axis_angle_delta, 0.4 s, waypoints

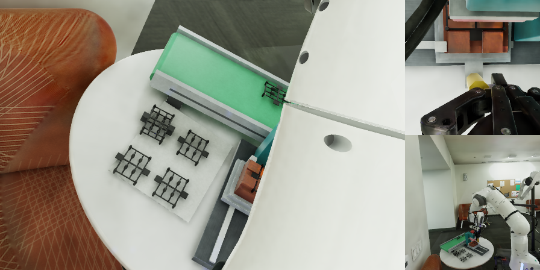R 350 -441 54, 20 11 -97, 78 -63 9, 1. Camera 0 197 702, 52 -50 -69, -30 -86 40

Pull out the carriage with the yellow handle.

position: -4.6 4.2 1.3; rotation: -0.27 -0.92 0.28 1.2; gripper: 0.0
